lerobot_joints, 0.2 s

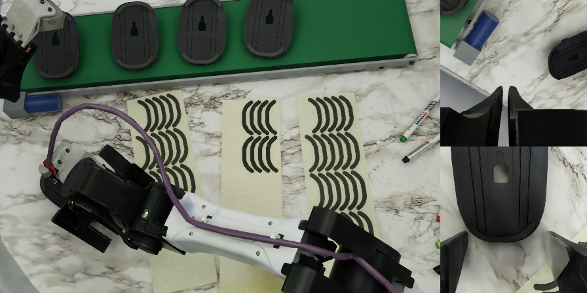R joints 70 144 115 -15 7 5, 242 278 19, 37 64 -67, 87 -50 1, 87. L joints 16 117 116 -83 14 60, 384 404 161, 16 -19 -97, -72 -70 2, 8. Camera 4 0 852, 38 10 -92, 4 -99 -9
{"right_j1.pos": 69.7, "right_j2.pos": 143.5, "right_j3.pos": 115.1, "right_j4.pos": -14.8, "right_j5.pos": 7.2, "right_j6.pos": 5.3, "right_grip.pos": 99, "left_j1.pos": 15.5, "left_j2.pos": 116.8, "left_j3.pos": 116.4, "left_j4.pos": -82.7, "left_j5.pos": 14.1, "left_j6.pos": 59.5, "left_grip.pos": 10}

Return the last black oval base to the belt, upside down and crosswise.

{"right_j1.pos": 69.7, "right_j2.pos": 144.7, "right_j3.pos": 118.1, "right_j4.pos": -17.7, "right_j5.pos": 7.3, "right_j6.pos": 5.3, "right_grip.pos": 100, "left_j1.pos": 15.5, "left_j2.pos": 116.8, "left_j3.pos": 116.4, "left_j4.pos": -82.7, "left_j5.pos": 14.1, "left_j6.pos": 59.5, "left_grip.pos": 9}
